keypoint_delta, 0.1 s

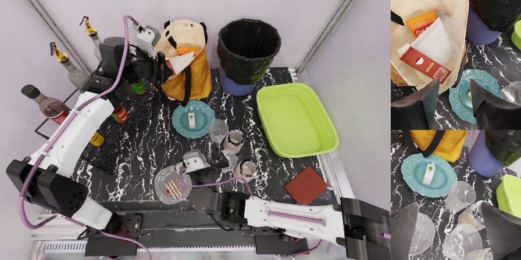R 16 569 200, -14 9 99, 91 -39 17, 86. L -113 471 463, 57 34 75, 80 -6 -59, 45. Camera 780, -2 90 43, 100 2 0

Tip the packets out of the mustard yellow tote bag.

R452515489492484501490477500 L528510544527475466553470481
